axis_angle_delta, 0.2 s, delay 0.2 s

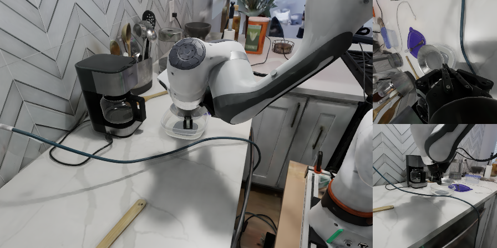R 500 -3 98, 24 -52 -82, -36 74 -57, 3. Camera 225 550 518, 37 -72 -59, -89 -46 1

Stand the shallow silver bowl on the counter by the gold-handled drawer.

position: 1.3 -0.7 1.5; rotation: -0.63 -0.42 -0.65 2.7; gripper: 0.0
